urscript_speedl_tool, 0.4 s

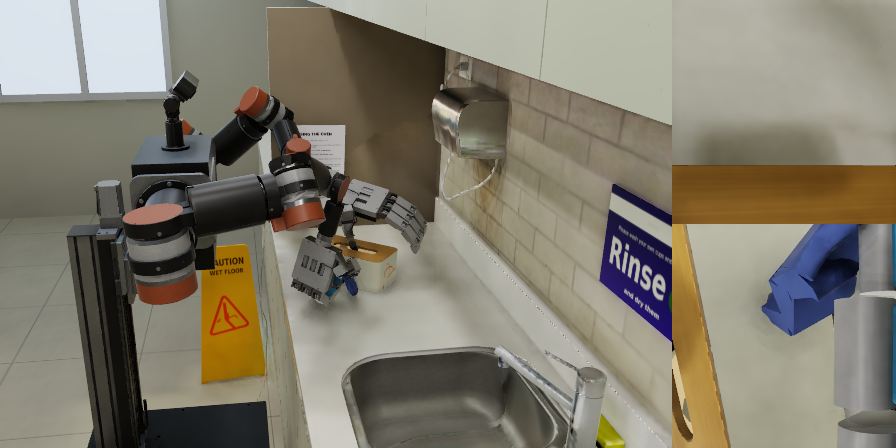R 22 771 1685, 46 26 85, 73 -66 -19, 0, tips -97 -78 126, -87 -93 122, -50 -87 89, -26 -103 87. L 109 727 1838, 9 92 39, 99 -12 5, 143, tips -103 37 147, -157 205 126, -125 219 128, -95 235 127. Camera 840, 0 34 94, 100 0 0

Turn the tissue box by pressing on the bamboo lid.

speedl(in_tool([-0.009, 0.001, -0.036, 0.00, 0.00, 0.00]), a=5) # right
rq_move(255) # right
set_thumb([0.000, 0.000, 0.000]) # right
set_index([0.000, 0.000, 0.000]) # right
set_middle([0.000, 0.000, 0.000]) # right
set_ring([0.000, 0.000, 0.000]) # right
speedl(in_tool([0.000, 0.000, 0.000, 0.00, 0.00, 0.00]), a=5) # left
rq_move(1) # left
set_thumb([0.000, 0.000, 0.000]) # left
set_index([0.000, 0.000, 0.000]) # left
set_middle([0.000, 0.000, 0.000]) # left
set_ring([0.000, 0.000, 0.000]) # left
